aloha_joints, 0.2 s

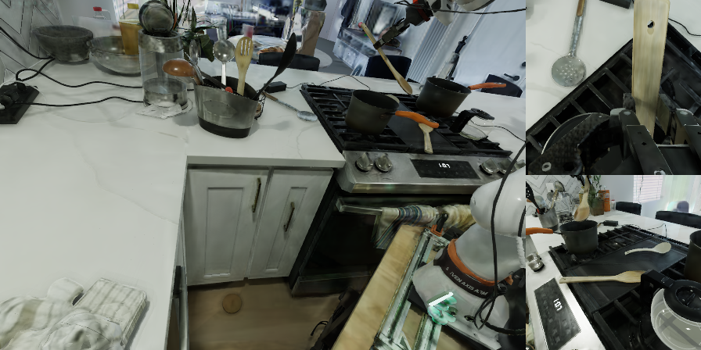R joints -41 -7 -2 -110 28 129 118, 520 -383 304, 58 -5 -81, 7 -99 11, 23. Camera 221 625 449, 43 -65 -63, -75 -64 15
[-0.709, -0.115, -0.039, -1.921, 0.482, 2.257, 2.055, 0.28]

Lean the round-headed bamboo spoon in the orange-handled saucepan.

[-0.683, -0.148, -0.007, -2.050, 0.611, 2.447, 2.184, 0.00]
